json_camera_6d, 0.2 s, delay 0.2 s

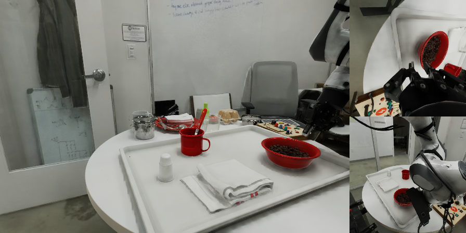R 460 62 646, -47 87 12, -84 -40 -36, 33. Camera 311, -1 -97 -25
{"arm": {"position": [0.460, 0.062, 0.646], "rotation": [0.265, 0.268, -0.926, -0.842, -0.405, -0.358], "gripper": 0.033}}

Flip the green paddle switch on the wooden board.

{"arm": {"position": [0.477, 0.033, 0.697], "rotation": [0.265, 0.234, -0.935, -0.900, -0.288, -0.327], "gripper": 0.025}}
